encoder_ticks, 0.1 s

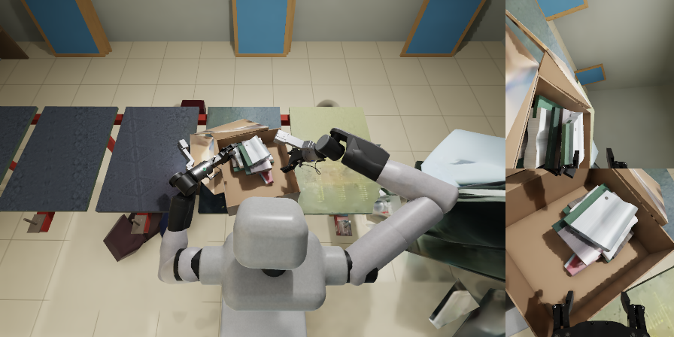R joints 115 53 -110 -112 84 52 16, 431 -80 167, 29 42 -86, 90 -41 11, 70. L joints -3 27 -5 -121 -134 32 47, 476 140 181, 72 -65 -25, 10 -26 96, 40. Camera -112 46 1099, 48 1 -88, 1 -100 -1
3355,2653,795,779,3003,2639,2226,70,2016,2350,1988,674,523,2409,2588,40

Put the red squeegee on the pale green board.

3316,2662,828,704,3210,2658,1967,70,2016,2350,1988,674,523,2409,2588,39
